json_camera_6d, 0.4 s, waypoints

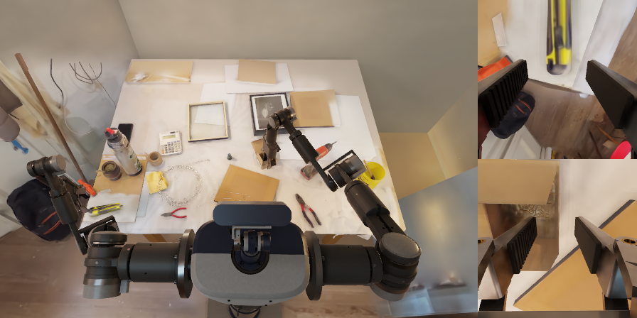R 143 21 1448, 1 52 86, 38 79 -48, 42. L -671 199 1279, 8 50 86, 24 83 -50, 60. Camera 1293, -1 -52 -85
{"right": {"position": [0.143, 0.021, 1.448], "rotation": [0.925, -0.331, 0.189, 0.381, 0.790, -0.480], "gripper": 0.042}, "left": {"position": [-0.671, 0.199, 1.279], "rotation": [0.968, -0.244, 0.050, 0.236, 0.833, -0.501], "gripper": 0.060}}

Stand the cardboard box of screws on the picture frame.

{"right": {"position": [0.143, 0.025, 1.451], "rotation": [0.924, -0.331, 0.189, 0.381, 0.788, -0.483], "gripper": 0.000}, "left": {"position": [-0.671, 0.201, 1.280], "rotation": [0.968, -0.246, 0.048, 0.235, 0.828, -0.510], "gripper": 0.062}}
